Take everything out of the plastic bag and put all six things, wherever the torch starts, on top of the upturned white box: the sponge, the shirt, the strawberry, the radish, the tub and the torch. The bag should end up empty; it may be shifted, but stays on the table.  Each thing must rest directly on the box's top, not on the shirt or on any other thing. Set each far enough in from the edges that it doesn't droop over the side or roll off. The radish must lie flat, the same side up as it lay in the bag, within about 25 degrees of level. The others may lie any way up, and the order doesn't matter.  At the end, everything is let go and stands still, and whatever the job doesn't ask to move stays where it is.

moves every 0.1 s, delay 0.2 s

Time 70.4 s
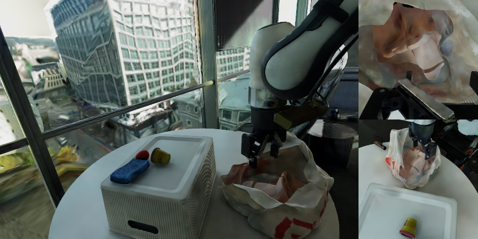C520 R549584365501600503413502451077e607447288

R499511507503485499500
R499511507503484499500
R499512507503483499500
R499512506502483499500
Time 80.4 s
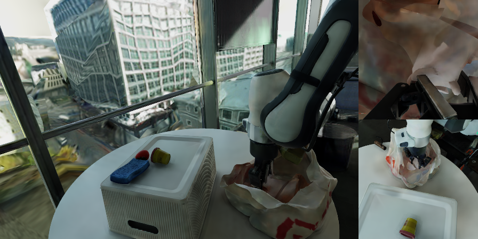C520 R550607370501600506432505426042e594455305

R499502501
R499502502
R499502502
R499502502
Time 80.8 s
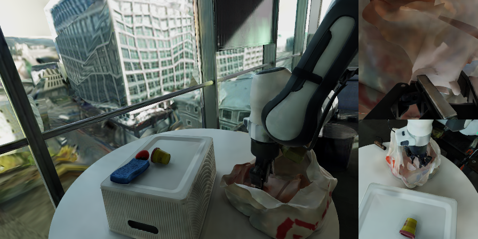C520 R550606369501600506432505427041e595454304

R499502502
R499502502
R499502502
R499502502
R499502502
R499502502
R498502502
R498502502
R498502502
R499501501
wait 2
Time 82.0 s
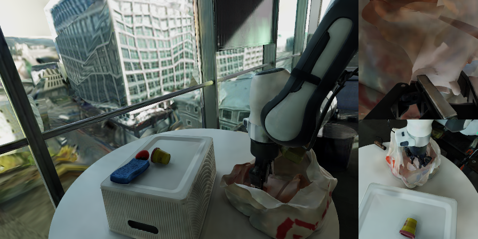C520 R550607369501600505432505427041e595455305

hold
hold
R497485501
R494471502
R491452502499500500490
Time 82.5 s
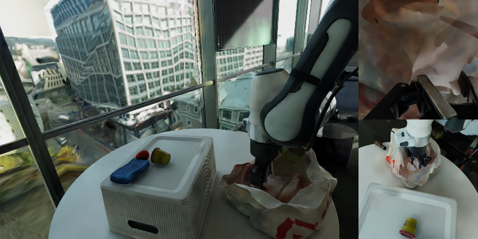C520 R550607370501600505432505427041e595455305

R490435500
R491425498498500500490
R493421495498500500490
R495422494497500501490
